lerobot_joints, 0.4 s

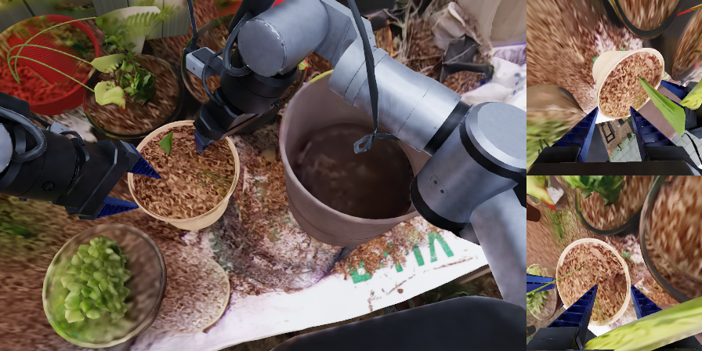R joints -90 -26 58 -45 -95 73 -83, 513 34 155, 12 46 -88, 50 -79 -35, 60. L joints -63 64 -42 -84 103 77 31, 441 158 173, 9 -50 -86, 47 -74 48, 61. Camera 142 31 807, 40 -9 -91, -23 -97 0
{"right_j1.pos": -90.5, "right_j2.pos": -25.6, "right_j3.pos": 58.0, "right_j4.pos": -45.4, "right_j5.pos": -94.6, "right_j6.pos": 73.3, "right_j7.pos": -82.9, "right_grip.pos": 58, "left_j1.pos": -62.8, "left_j2.pos": 64.3, "left_j3.pos": -42.4, "left_j4.pos": -84.4, "left_j5.pos": 103.3, "left_j6.pos": 76.6, "left_j7.pos": 30.6, "left_grip.pos": 59}

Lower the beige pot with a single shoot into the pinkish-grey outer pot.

{"right_j1.pos": -89.8, "right_j2.pos": -25.8, "right_j3.pos": 58.2, "right_j4.pos": -45.6, "right_j5.pos": -94.7, "right_j6.pos": 73.0, "right_j7.pos": -83.2, "right_grip.pos": 59, "left_j1.pos": -62.1, "left_j2.pos": 63.8, "left_j3.pos": -43.3, "left_j4.pos": -84.3, "left_j5.pos": 102.2, "left_j6.pos": 76.0, "left_j7.pos": 30.7, "left_grip.pos": 59}
